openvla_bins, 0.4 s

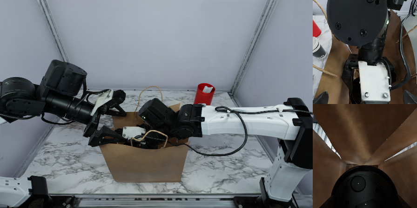R -80 158 529, -68 50 53, -4 -75 65, 71. L -103 64 441, 81 39 44, 9 66 -75, 93. Camera 647, 2 -77 -64

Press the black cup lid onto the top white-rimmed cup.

126 141 139 128 129 124 181 128 128 128 129 128 128 255
